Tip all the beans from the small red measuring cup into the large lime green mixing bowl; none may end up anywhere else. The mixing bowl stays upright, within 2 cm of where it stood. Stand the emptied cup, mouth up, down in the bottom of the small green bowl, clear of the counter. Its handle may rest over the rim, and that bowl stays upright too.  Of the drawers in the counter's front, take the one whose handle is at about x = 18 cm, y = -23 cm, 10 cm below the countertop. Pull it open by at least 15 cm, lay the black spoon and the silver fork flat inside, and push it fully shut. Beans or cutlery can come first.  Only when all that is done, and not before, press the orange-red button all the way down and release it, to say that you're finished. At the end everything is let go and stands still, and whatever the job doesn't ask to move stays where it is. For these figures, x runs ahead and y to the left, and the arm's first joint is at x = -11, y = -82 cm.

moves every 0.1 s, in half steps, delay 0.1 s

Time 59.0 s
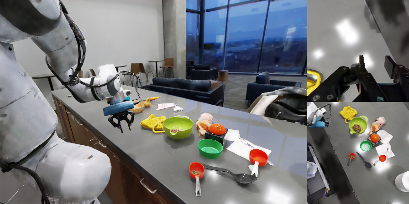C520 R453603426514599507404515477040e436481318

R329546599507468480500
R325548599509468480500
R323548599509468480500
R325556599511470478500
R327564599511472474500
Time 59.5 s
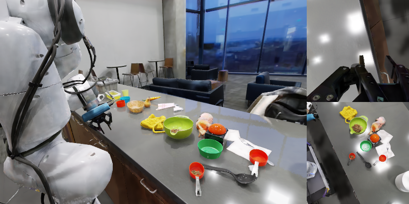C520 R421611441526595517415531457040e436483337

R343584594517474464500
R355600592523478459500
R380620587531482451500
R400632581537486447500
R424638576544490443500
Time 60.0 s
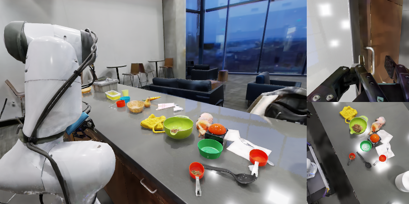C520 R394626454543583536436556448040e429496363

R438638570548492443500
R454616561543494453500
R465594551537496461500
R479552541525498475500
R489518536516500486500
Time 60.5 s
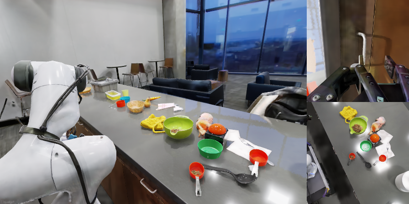C520 R384649461561556556460583461040e410519380

R497496530510502494500
R501484524508502496500
R504484518506502496500
R502488510506500496500
R502494506
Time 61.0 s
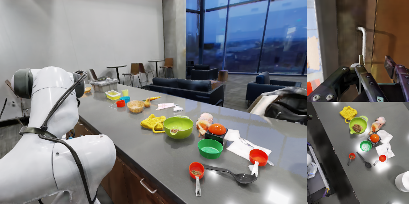C520 R383650465563551558463586465040e406525381

hold
hold
hold
hold
hold
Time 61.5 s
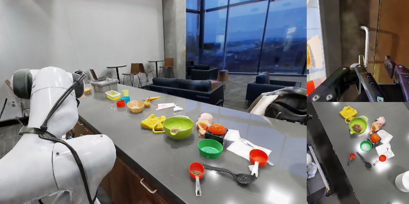C520 R383650465564550559464587466040e405525381

hold
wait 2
R512508512
R525518525
R537528537
R543538545
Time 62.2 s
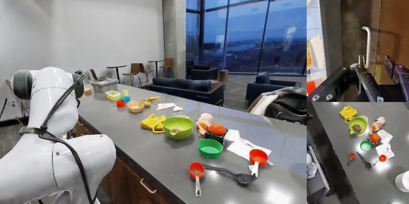C520 R385650467564548560465588467040e405526382

R545544547496500504500
R545546549496500506500
R541544547494500506500
R537542545494500506500
R521534533494498506500
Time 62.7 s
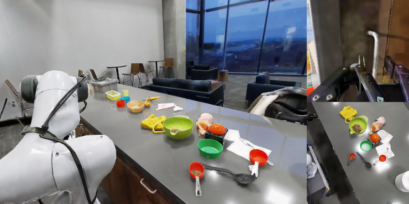C520 R395655475566546560466589468040e407531385

R507524520494498506500
R498518510494498506460
R494512504494496506460
R494510502494496506463
R494510502494496504472
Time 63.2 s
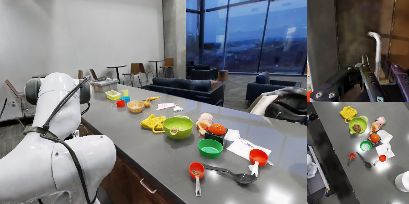C520 R397658478565547559465588469024e408533387

R498508500494498504481
R502504502496498502491
R502504502496498502491
R502504502496498502491
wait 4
R477504479
R453504457
R422504428
R393504399
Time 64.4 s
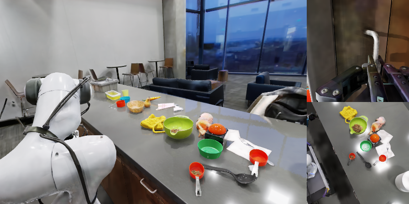C520 R395659477564548559464588468009e408533386

R369504380
R359504370
R359502370
R365502376
R373502382
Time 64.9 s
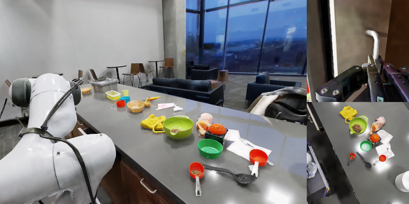C520 R376659459564549559465587466009e399533381

R379502389
R383502393
R385502395
R395502405
R404502413
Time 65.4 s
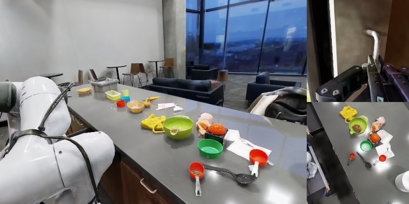C520 R355659440562550560464587465009e389535374

R436502442
R463502467
R484502488500506500491
R496502500500506500491
R500502502500506500491
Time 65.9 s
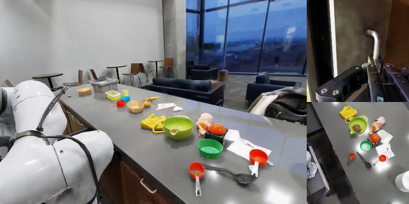C520 R345659431562550561464587465009e383537370

R500502502500506500491
R500502502500506500491
R500502502500506500491
R500502502500506500531
R500502502500506500531
R500502502500506500530
R502502498500506498522
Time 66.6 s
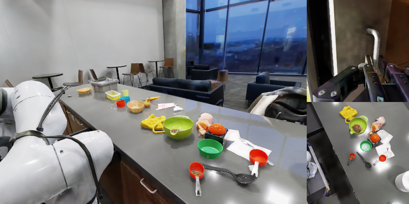C520 R345659431562550560464587466023e383538370

R504502494498504498513
R506500492
R506496492
R504494494
R502494494
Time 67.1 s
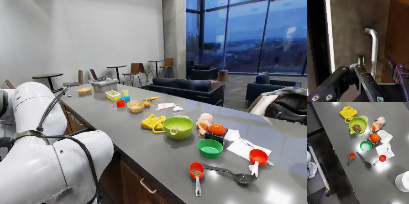C520 R345660431563550559463587466041e383539370

R500494496
R498494496
R498496498
R500496500
R480478481
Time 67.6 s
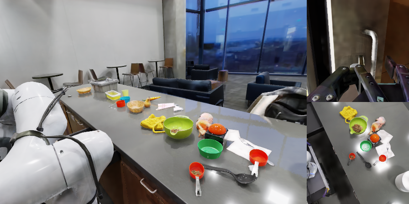C520 R345659431564550559464587466041e383539370

R463462465
R475420455494502508500
R497384454490504516500
R543348467483506524500
R587324478477508529500
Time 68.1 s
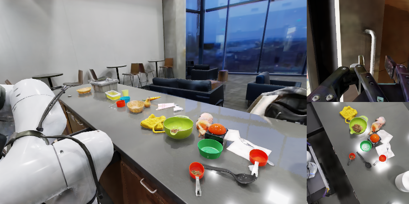C520 R340651424563555555459584463041e386532368

R628328484473508537500
R658340484473510541500
R689368479475512541500
R705392474477512539500
R715418468481514537500
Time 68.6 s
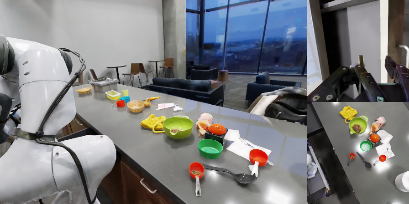C520 R359622423553577536438564454041e411500360

R719432466485516538500
R717440466487518536500
R715440470489518536500
R713440474493522536500
R709440476495524536500
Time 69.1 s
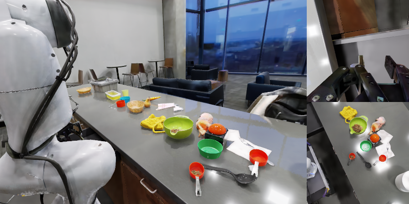C520 R396612419537592514420539455041e430483333

R705444476497532534500
R699450473499536534500
R695460469501546530500
R693468465503554528500
R687476459503564522500
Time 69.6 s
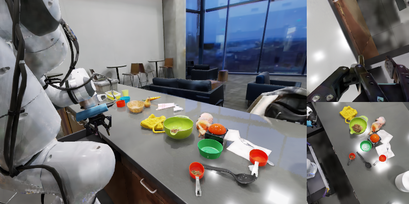C520 R433603415518598501405518474041e436481312

R679480455504572518500
R667486451506578514500
R657492450506582510500
R649496448508588506500
R645498448506590504500
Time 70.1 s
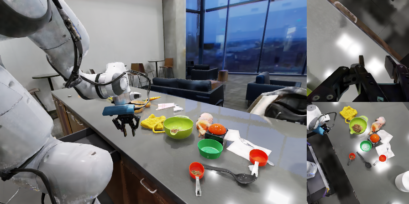C520 R467601409506600497402507519041e438481306

R643500448506590504500
R645500450506592504500
R649502452506594502509
R657504454506596502509
R663508456504598500507
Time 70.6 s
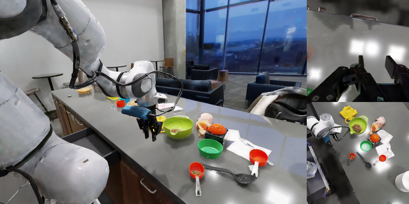C520 R493601398501600498426502567046e438481307

R669512457504598500500
R671514457502600498500
R673518455500600498500
R673524453500600498500
R673528453498600498500
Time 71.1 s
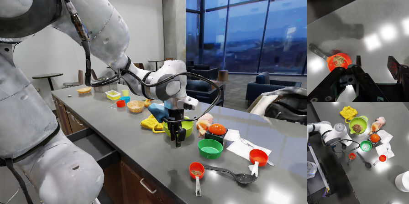C520 R521601387499600500475500597049e444481315

R671542453498600498500
R669554453498600498500
R659566456498596498500
R649574458496590498500
R623568465496574496500
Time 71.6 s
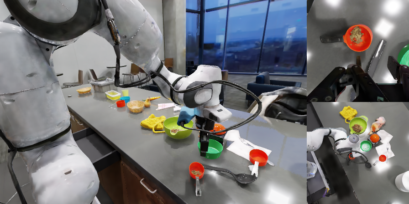C520 R548608378498600501533500594049e457482326

R601560475496560496500
R568540486496540496500
R544522491498526496500
R530510495498516496500
R524502495500512496500
